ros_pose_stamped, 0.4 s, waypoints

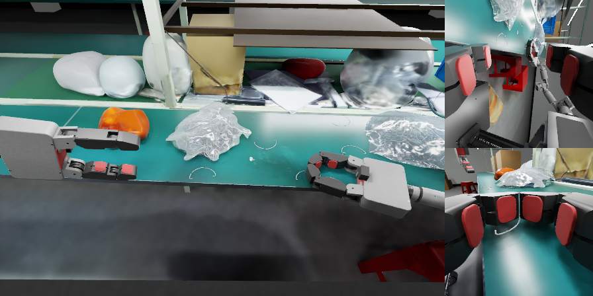R 602 -281 27, 41 90 -10, 91 -42 -2, 1. L 537 261 139, 18 -93 -32, 0 -32 95, 106. Base. Head 0 46. Camera 137 1 601, 69 0 -72, 1 -100 0
right_pose: {position: {x: 0.6020, y: -0.2809, z: 0.0274}, orientation: {x: -0.627, y: -0.396, z: -0.562, w: 0.367}}
right_gripper: {position: 0.0015}
left_pose: {position: {x: 0.5366, y: 0.2614, z: 0.1385}, orientation: {x: 0.810, y: 0.052, z: 0.075, w: 0.579}}
left_gripper: {position: 0.1060}
base: {forward: 0.0000, left: 0.0000, turn_left: 0.000}
head: {pan: 0.000, tilt: 0.799}

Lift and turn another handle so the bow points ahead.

right_pose: {position: {x: 0.6022, y: -0.2808, z: 0.0271}, orientation: {x: -0.627, y: -0.396, z: -0.562, w: 0.367}}
right_gripper: {position: 0.0410}
